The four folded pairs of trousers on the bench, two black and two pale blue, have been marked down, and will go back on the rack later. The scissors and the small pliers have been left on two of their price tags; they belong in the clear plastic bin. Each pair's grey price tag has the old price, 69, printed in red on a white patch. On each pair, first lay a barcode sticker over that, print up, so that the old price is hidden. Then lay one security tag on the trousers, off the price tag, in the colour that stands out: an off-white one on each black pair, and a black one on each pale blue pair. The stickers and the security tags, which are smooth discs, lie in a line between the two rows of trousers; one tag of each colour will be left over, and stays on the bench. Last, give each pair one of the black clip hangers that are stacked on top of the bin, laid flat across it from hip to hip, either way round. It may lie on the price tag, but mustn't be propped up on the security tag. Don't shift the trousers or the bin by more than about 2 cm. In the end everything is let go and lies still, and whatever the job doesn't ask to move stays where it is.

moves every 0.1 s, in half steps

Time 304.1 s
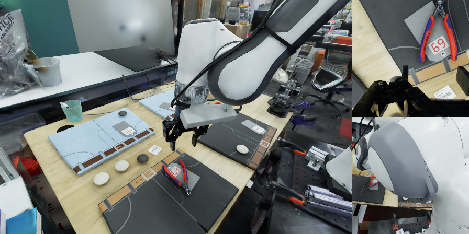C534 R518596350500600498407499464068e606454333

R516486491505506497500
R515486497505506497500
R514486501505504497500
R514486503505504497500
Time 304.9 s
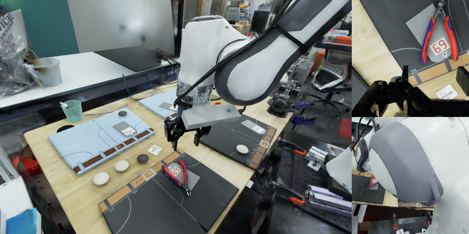C534 R519594349500600500406500466068e608453332

R506498499
hold
hold
hold
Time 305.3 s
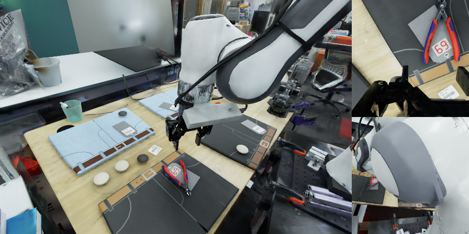C534 R520594349501600500406501466068e609453332

hold
R496502501
R496502501
R496502501
R496502501
R496502501
R495518478500496500500
R494534456500492500500
R492550435500488500500
R490560424500486502500
R486550444499490504500
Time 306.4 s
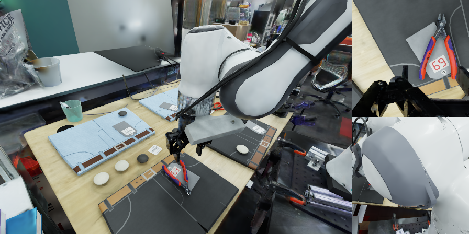C534 R521599341503600501408503460068e606454330

R485552456499494504500
R484550463499496506500
R481548465497496505500
R482538471497498505500
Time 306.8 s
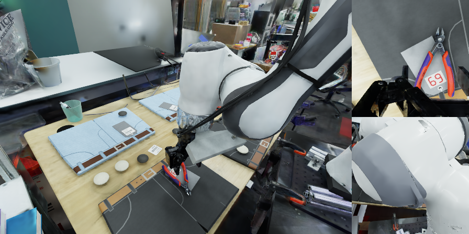C534 R521605335503600501410503457068e603457327

R483538478
R483536486497500505500
R484536488497500505500
R484534490497500505500
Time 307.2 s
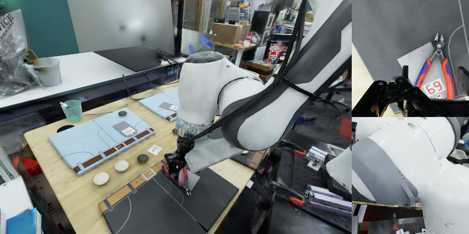C534 R521609334503600502410503456068e600459326

R486532491497500505500
R486530491495500505500
R486528491495500505500
R485526493495500505500
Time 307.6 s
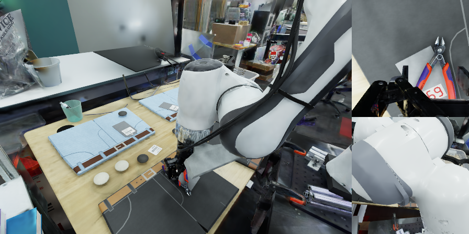C534 R521612333503600502410503457068e599461325

R485522495495500505500
R484516496495500505500
R484512496495500505500
R484510496495498505500
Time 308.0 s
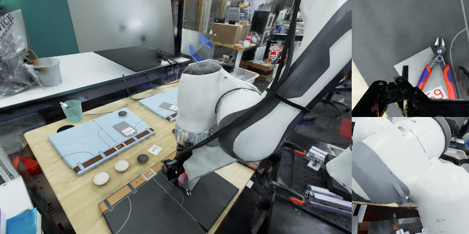C534 R521613333503600502410503457068e598462325

R487508495495498505500
R487510495495498505500
R490508498
R494506501
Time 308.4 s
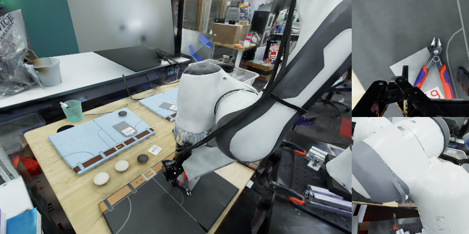C534 R519614333501600500410501457068e597463326

R496504499
hold
hold
hold
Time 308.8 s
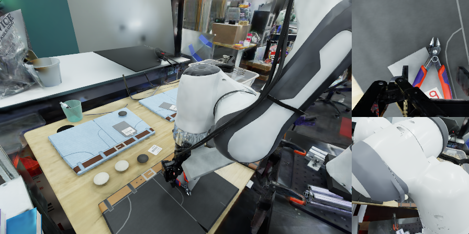C534 R519615332501600499410500456068e596463326

hold
hold
hold
R502498500502500500460
R502498500502500500460
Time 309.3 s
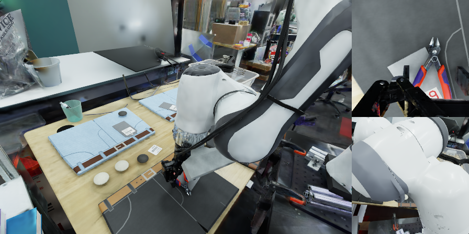C534 R519615332500600499410500456060e596463326

R502498500500500500460
R502498500500500500460
R502498500500500498460
R506500501500500498465
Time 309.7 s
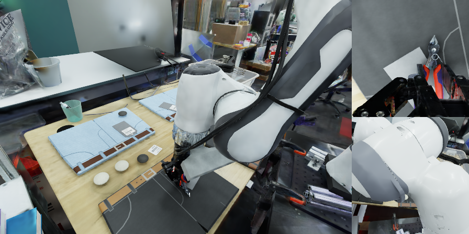C534 R518614332500600499410500456031e596463326

R508502502500500498470
R508502502500500498470
R508502502500500498470
R508502502
R508502502
R508502502
R508502502
R507474506
R508446510
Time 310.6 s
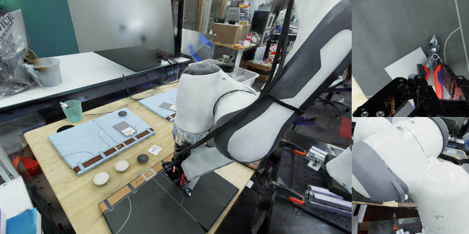C534 R518614332500600499410500456031e596463326

R510426529500508498490
R506412546502514502490
R509424568502526502490
R513444581502534502490
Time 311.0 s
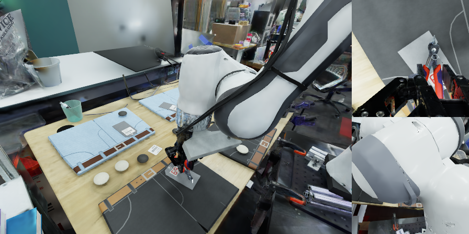C534 R521606340502600500407501463031e601458328

R515464587502540502490
R514478591502542502490
R512484591500544502490
R508484590499546504490
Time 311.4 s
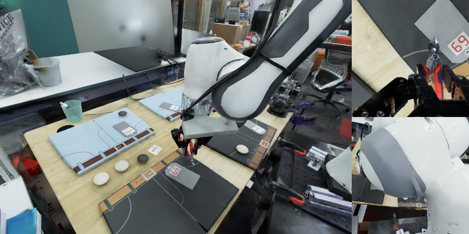C534 R525605355503600501402503482031e603457332

R505484587497546503490
R503484587499546506490
R501486586499546506490
R501488588499546504490
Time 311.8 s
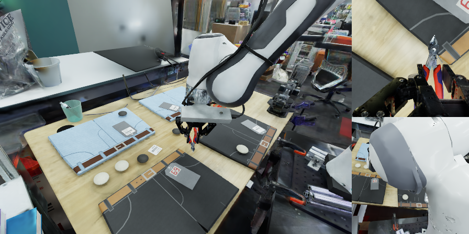C534 R528604370502600500400502504031e603456335

R500490590499546504490
R500492592499546504490
R497494594499546504490
R493494597499546504490
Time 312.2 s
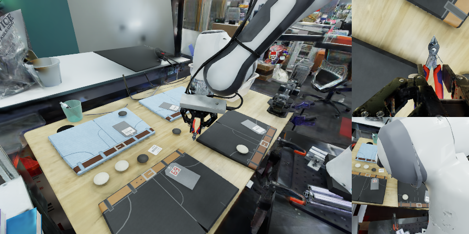C534 R532604383502600500403502525031e603457339

R490496598500546502490
R488496600500546502490
R488498600502546502490
R487498602502546502490
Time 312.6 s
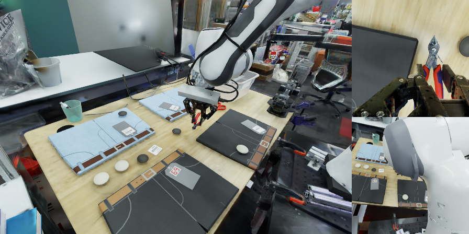C534 R535603397502600499411502545031e601458343

R488504600502546502490
R488510600502546502490
R483508574502534502490
R480524561502526502490
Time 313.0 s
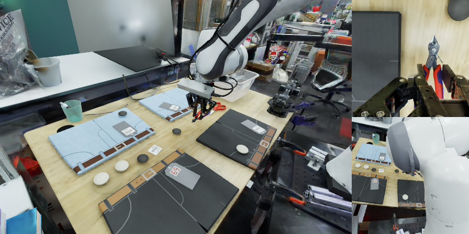C534 R537605410501600500421501561031e598462347

R477534548500520502490
R476540544500516502490
R474532535500512502490
R472530524499508504490
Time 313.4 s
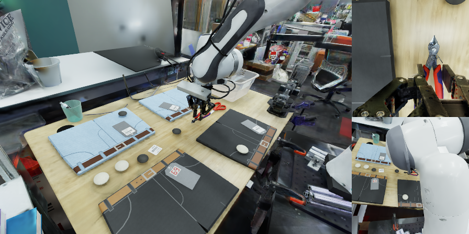C534 R538610415503600500425502566031e594466349

R470528516499506504490
R468526513501504506490
R470524514501504506490
R470522516501502506490
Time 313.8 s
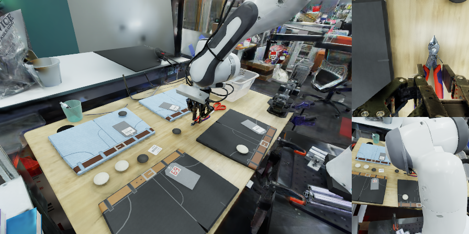C534 R538614414503600498426504567031e592468350

R469520518503502507490
R469520520503500507490
R469518518503500507490
R469514518502500509490
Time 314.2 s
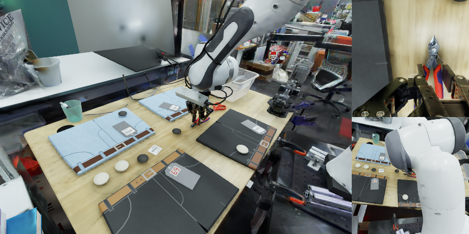C534 R538617415504600498427504568031e590470350

R471508518502500509490
R471502518502500509490
R472500516502500509490
R470498516502500509490
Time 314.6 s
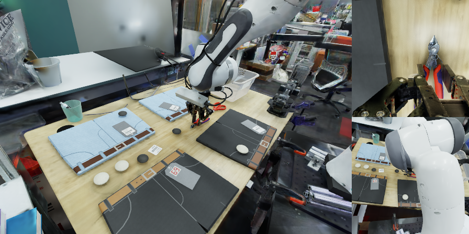C534 R538618415504600498427504568031e590471351

R470500514503498507490
R477500513503498507490
R486502509
R493502505
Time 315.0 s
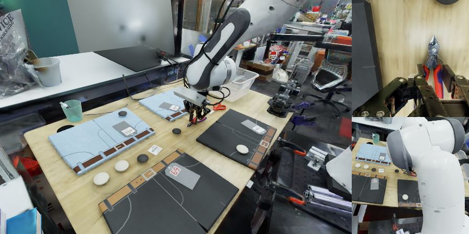C534 R535617417500600499426500568031e590471352

hold
hold
hold
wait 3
R502498500500500498528
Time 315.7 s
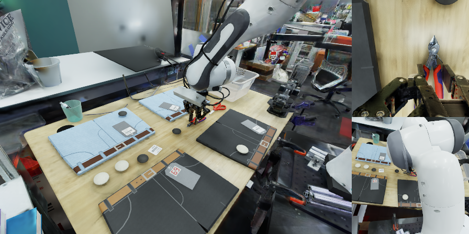C534 R534618417500600500426500568031e590472352

R502498500500500498528
R502498500500500498528
R502500500500500498520
R502500498500500498511
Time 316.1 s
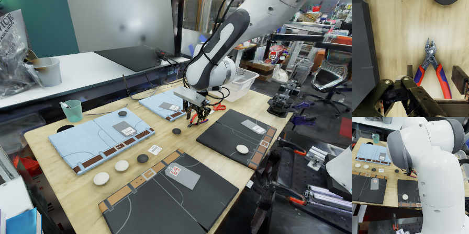C534 R534617417500600500426500568057e590472352

hold
hold
hold
hold
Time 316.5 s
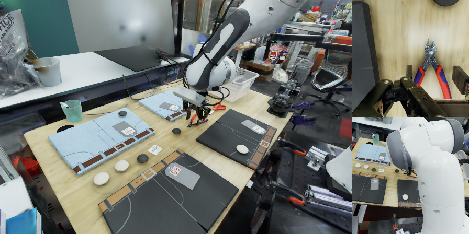C534 R534617417500600500426500567059e589472352

R504500501
R504500501
hold
hold
R501474496
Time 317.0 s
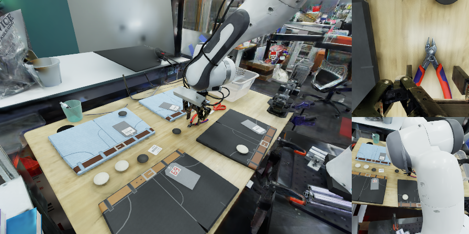C534 R535617417500600500426500567059e590471351

R497448495
R484430482
R473418467
R458428450497496503500
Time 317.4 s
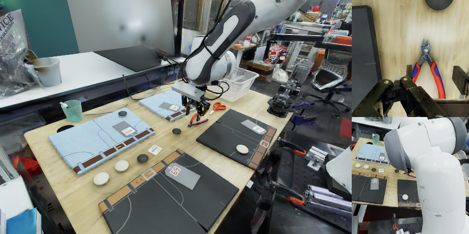C534 R533611417501600501426500567059e591469349

R452442438497492503500
R449462433498490502500
R448476433498490500500
R445482434498492500500
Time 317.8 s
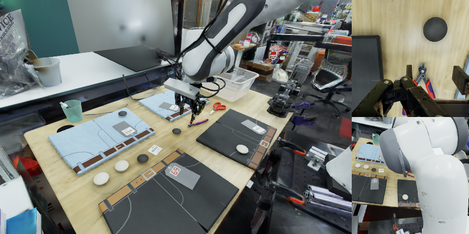C534 R524605406500600500422500563059e593466344

R441486435498492500500
R438488437498490500500
R436490438498490500500
R436494440500490500500
